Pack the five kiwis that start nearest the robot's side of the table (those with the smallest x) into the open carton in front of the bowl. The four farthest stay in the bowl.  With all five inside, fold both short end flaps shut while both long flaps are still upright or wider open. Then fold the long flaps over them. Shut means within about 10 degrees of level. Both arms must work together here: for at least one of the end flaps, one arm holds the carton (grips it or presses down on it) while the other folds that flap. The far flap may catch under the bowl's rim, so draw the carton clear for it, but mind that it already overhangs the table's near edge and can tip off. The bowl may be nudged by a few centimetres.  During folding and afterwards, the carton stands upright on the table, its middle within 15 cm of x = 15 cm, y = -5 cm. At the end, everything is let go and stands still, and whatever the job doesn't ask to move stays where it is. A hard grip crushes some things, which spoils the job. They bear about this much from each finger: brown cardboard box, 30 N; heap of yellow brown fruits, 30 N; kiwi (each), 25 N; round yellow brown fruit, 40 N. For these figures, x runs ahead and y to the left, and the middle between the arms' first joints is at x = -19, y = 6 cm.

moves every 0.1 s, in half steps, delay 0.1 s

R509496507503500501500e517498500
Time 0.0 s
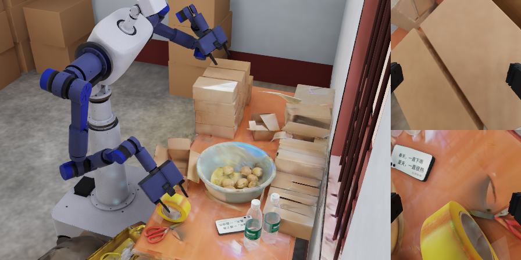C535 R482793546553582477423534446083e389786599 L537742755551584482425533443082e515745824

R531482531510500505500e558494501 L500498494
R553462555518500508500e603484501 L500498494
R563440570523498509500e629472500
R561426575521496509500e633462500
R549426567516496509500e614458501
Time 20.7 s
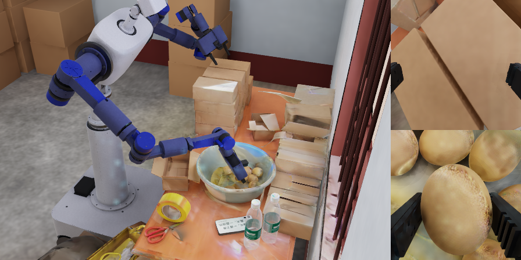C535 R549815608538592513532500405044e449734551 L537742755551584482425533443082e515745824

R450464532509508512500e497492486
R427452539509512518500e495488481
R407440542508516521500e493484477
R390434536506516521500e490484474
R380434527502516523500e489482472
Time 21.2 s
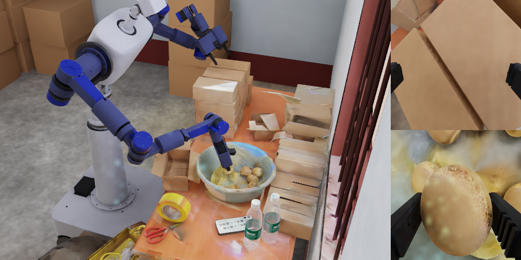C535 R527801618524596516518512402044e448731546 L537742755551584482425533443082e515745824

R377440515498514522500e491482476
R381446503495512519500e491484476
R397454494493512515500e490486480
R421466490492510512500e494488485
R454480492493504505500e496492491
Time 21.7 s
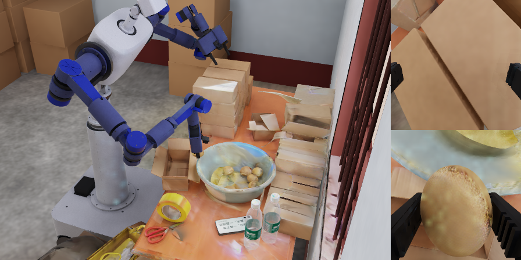C535 R498788619509599509503509400044e445728540 L537742755551584482425533443082e515745824

R484494498e499498496
hold
hold
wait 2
R472526504498506505500e495516504
R410576517492516512500e484548515
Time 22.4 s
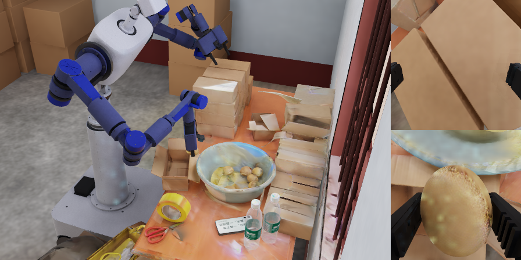C535 R495789619508599507500507400044e444729540 L537742755551584482425533443082e515745824

R365602528487520516500e475570525
R385578525490514512500e479558523
R449532511496504506500e491526510
R491506504
hold
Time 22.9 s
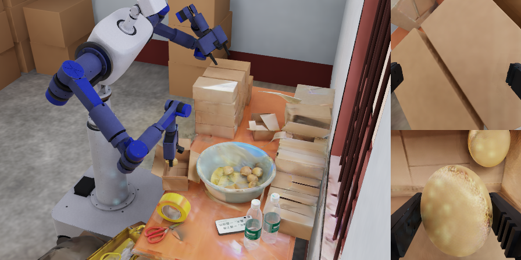C535 R473804623500600500489500401044e440739543 L537742755551584482425533443082e515745824

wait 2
R502510499
R504522499
R502526499
R500526500
R500526500
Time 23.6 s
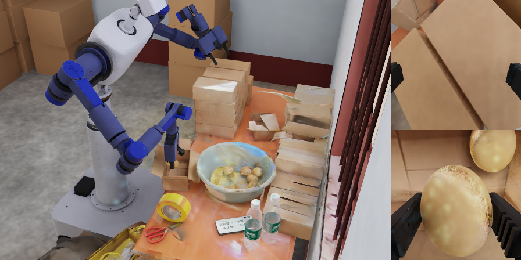C535 R474808623501600500489500401044e439740544 L537742755551584482425533443082e515745824

R500526500
R500526500
R500526500
R500526500
R498526501
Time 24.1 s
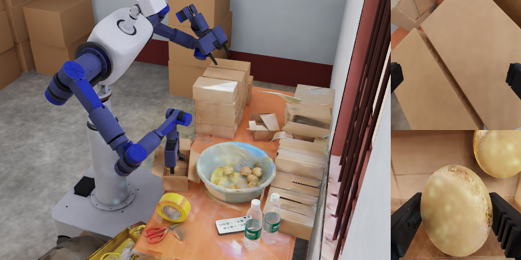C535 R474816623501600500489500401044e437743544 L537742755551584482425533443082e515745824

R497526499
R499526496
R495520487
R490514480
R495506487500500500514
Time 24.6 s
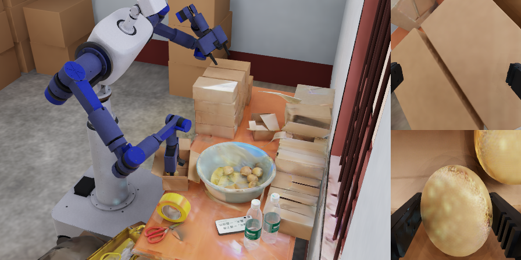C535 R473822620500600500489500401044e435745543 L537742755551584482425533443082e515745824

R499502498500500500506
hold
hold
hold
hold
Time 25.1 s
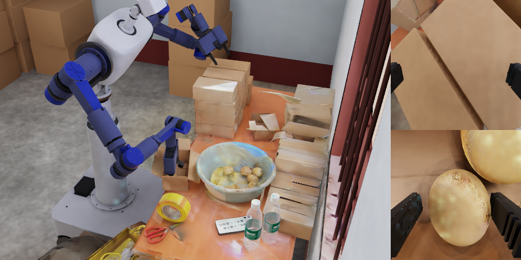C535 R473822620500600499489499401051e434744542 L537742755551584482425533443082e515745824

hold
R500488500
R500478500
R500476500
R500476500
R501476502
R501476504
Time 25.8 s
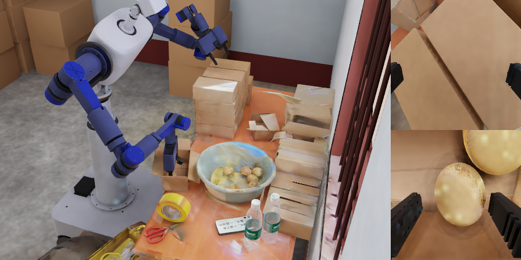C535 R473817620500600499490500401051e436743542 L537742755551584482425533443082e515745824

R501476504
R501476504
R504474505
R504474505
R501476502500500500507
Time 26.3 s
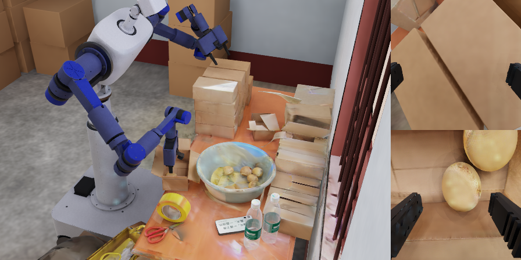C535 R473810621500600499489499401051e438741542 L537742755551584482425533443082e515745824

R500476500500500500507
R500486500
hold
hold
hold
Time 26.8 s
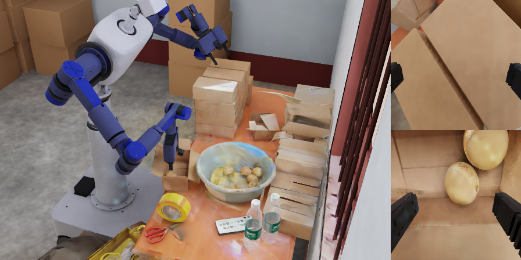C535 R473807621500600499489499401057e441738544 L537742755551584482425533443082e515745824

R542484503501508497500e514494509
R629442513505526490500e544476532
R683406520512538487500e564462548
R645416520511530489500e552466540
R557462510505512496500e522484519
R510492503
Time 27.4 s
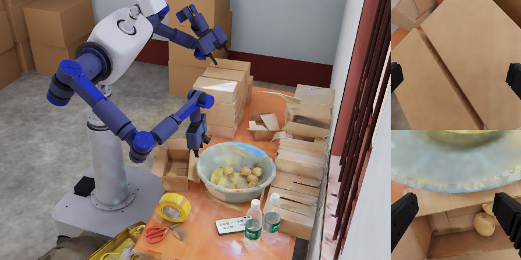C535 R505790625509599505468508406057e450733550 L537742755551584482425533443082e515745824

hold
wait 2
R510504503500502500500e502502506
R538516509504508499500e507506519
R570530516506512498500e513512534
R590544517507516497500e518514547
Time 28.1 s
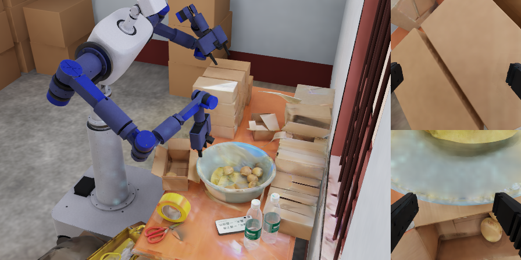C535 R512794626509599507463510408057e452734555 L537742755551584482425533443082e515745824

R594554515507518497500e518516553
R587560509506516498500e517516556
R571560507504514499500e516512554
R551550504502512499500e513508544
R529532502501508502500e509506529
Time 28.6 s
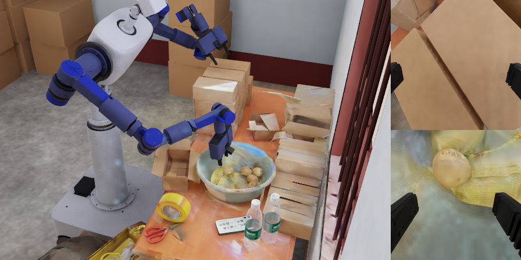C535 R532808628513599509451514414057e455737566 L537742755551584482425533443082e515745824

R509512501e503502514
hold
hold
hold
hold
